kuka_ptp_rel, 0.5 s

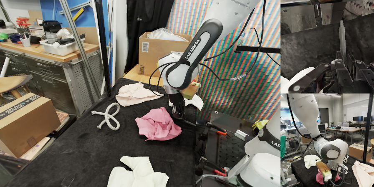R joints 3 18 -8 -141 2 135 -4, 349 -35 24, -42 3 -91, 4 100 1, 9. Camera 292 545 540, 40 -72 -56, -86 -51 4

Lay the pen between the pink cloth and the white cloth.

PTP_REL {A1 -0.30, A2 0.04, A3 0.32, A4 -0.01, A5 -0.14, A6 0.06, A7 0.17}
GRIP(0.0)
